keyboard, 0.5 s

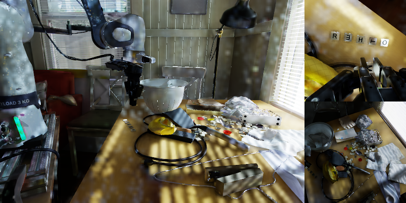R -82 216 762, -4 100 -2, -54 0 84, 17. Camera 315, 0 27 96, 100 -1 0

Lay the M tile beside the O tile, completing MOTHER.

> a47 f55 w39 e6 x17
